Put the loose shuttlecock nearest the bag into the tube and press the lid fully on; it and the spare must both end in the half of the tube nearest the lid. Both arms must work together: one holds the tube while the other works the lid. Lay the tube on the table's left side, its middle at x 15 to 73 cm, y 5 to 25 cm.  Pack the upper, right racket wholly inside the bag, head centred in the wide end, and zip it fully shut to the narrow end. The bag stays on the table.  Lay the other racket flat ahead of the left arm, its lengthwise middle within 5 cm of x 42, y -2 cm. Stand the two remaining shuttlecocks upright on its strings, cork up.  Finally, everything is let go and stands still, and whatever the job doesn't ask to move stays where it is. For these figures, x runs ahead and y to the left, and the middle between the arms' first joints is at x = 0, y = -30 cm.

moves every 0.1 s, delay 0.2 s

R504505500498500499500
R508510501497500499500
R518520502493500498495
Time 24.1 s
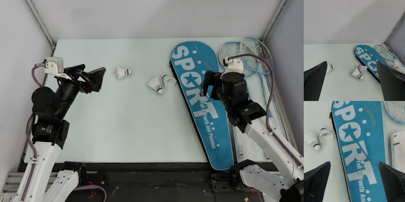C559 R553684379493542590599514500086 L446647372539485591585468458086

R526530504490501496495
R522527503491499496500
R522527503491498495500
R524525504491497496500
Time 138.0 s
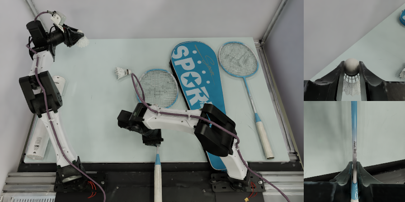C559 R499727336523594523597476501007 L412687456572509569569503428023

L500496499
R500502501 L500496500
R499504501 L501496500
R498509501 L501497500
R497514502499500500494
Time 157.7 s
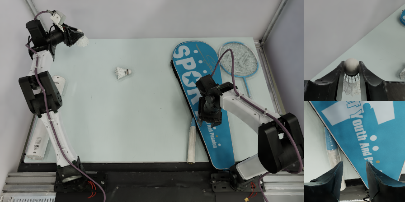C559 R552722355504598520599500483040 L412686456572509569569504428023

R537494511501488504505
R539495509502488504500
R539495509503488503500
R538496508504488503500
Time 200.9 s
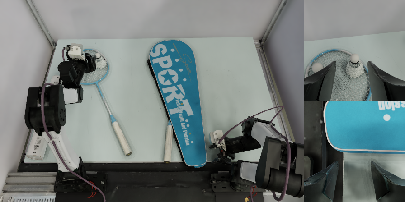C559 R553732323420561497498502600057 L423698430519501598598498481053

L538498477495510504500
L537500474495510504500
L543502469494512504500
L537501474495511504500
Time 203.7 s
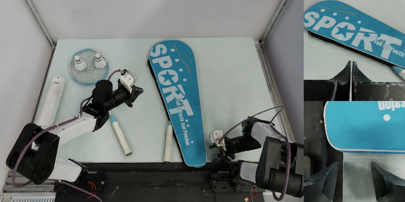C559 R553732323420561497498502600057 L485696380575523562564500423000

L510517457497513506500
L508520456497513506500
L510524446496515507500
L508520455497513506500
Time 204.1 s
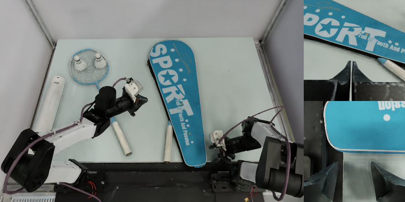C559 R553732323420561497498502600057 L490699370581526553555500417000

L505520456497513506500
L503522455497513506500
L504527446496516507500
L502523456497513506500
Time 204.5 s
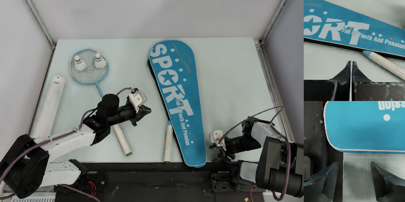C559 R553732323420561497498502600057 L493702359585529543546500411000

L500523457497513506500
L498525455497513507500
L498528446497516507500
L497524456498514506500
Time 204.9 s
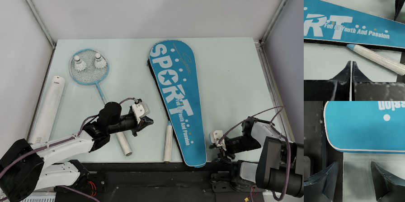C559 R553732323420561497498502600057 L495705348589532533535499407000

L495525458498514506500
L494527457498514507500
L494529450498516507500
L504521454498516504500
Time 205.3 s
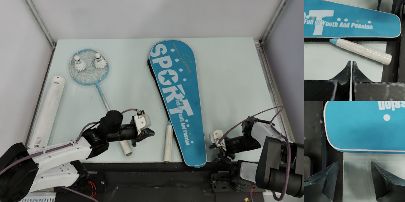C559 R553732323420561497498502600057 L496710338591535522525498403000

L515513465499515500500
L527502482500511496500
L535494495500507492500
L537483503501504488500
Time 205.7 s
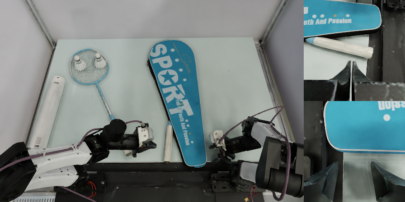C559 R553732323420561497498502600057 L499714327592538509511497401000

L524488500503503486500
L509500493503503487500
L495515487502503490500
L488524483501503494500
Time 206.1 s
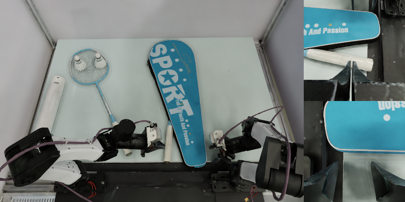C559 R553732323420561497498502600057 L507716328594533507508496400000

L491515486501503494500
L494506488502503494500
L496502489502503494500
L494507488501503496500
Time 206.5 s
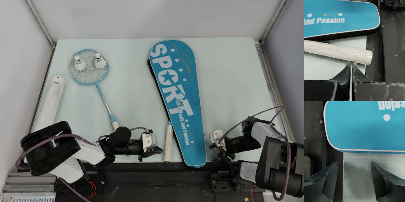C559 R553732323420561497498502600057 L504724325595530507508496400000

L493510488500503498500
L493509488500503499500
L494506488500503498500
L493506488
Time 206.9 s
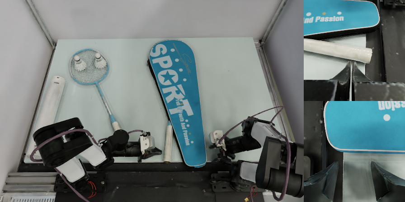C559 R553732323420561497498502600057 L503726325596527507508497400000

L492509487
L493506488
L495502489
L496500490
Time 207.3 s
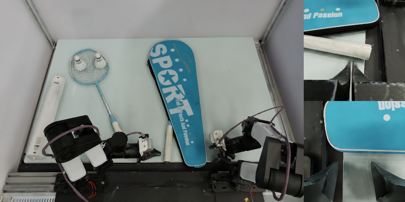C559 R553732323420561497498502600057 L502728324596526507508497400000

L496501490
L495504489499503502500
L494505489499503502500
L495505490499502502500
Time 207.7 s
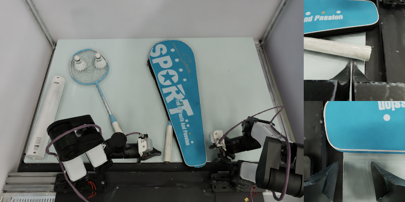C559 R553732323420561497498502600057 L502727324597523507508498400000

L497502494
L499500498
hold
L500499501
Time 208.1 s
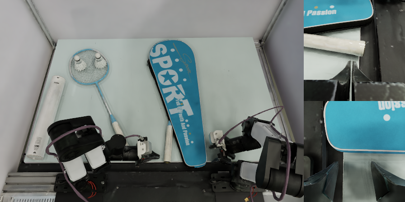C559 R553732323420561497498502600057 L501729321597526504505497400000

L500498502
L500498502
L500499502
hold
L499502501
L499502500
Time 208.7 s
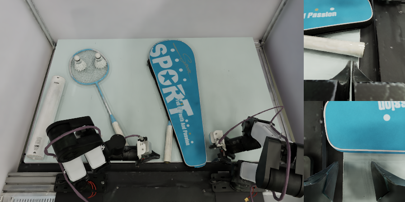C559 R553732323420561497498502600057 L501728321597525504505498400000

L499502500
L501502500
R499500500 L502502500
R498500500 L506503499
R497500500 L509504498
R496500501 L513504498
R495500500 L516502501
R494500500 L520497505501498498500
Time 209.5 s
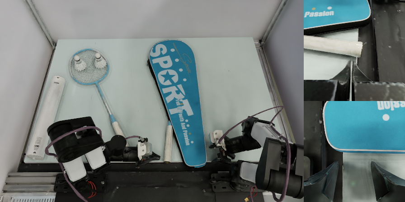C559 R553732323421561498498502600057 L501729320597526503504497400000

R493500499 L521496507501497497500
R493500499 L520497507500497498500
R492501498 L520498506500497498500
R492501497 L520495506500498497500
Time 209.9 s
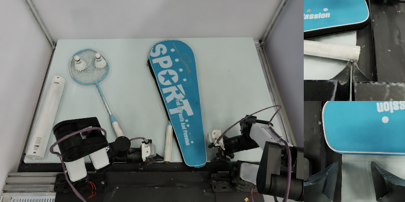C559 R552732324422562498498501600057 L505730319596526503503498400000

R491501497 L520497505500498498500
R492501496 L516498505
R493501496 L514498505
R494502497498501503500 L510500507
